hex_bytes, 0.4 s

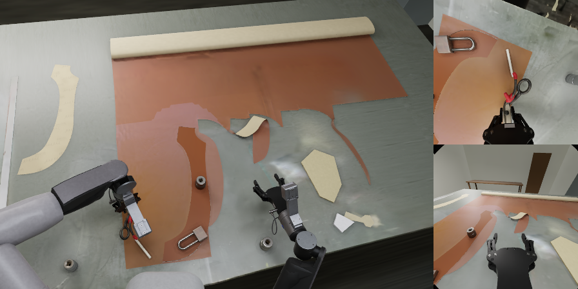R 282 1041 490, -32 26 91, 94 -2 34, 70. L -186 1126 407, -3 100 4, -85 0 -53, 23. Camera 1191, 9 85 51, 99 -10 0

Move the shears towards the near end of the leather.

8008008008008008000005BBB0F9328017F5921FFF
